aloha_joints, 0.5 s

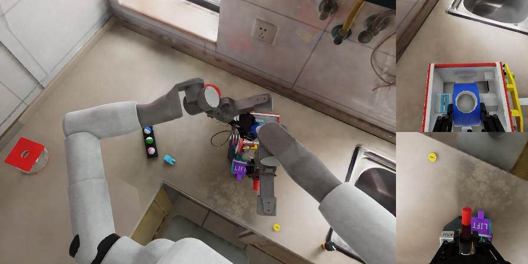R joints 131 9 -128 -89 19 -53 62, 377 -40 194, 1 -8 -100, -38 92 -8, 20. L joints -92 45 88 -94 -71 45 -27, 511 31 212, 28 -65 -71, -92 -39 -1, 40. Camera 99 26 1024, 36 19 -91, 47 -88 0
[-1.599, 0.778, 1.528, -1.642, -1.238, 0.794, -0.468, 0.57, 2.288, 0.150, -2.242, -1.557, 0.331, -0.921, 1.075, 0.29]

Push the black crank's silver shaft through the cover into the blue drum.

[-1.599, 0.778, 1.528, -1.642, -1.238, 0.794, -0.467, 0.00, 2.266, 0.125, -2.245, -1.502, 0.333, -0.944, 1.081, 0.00]
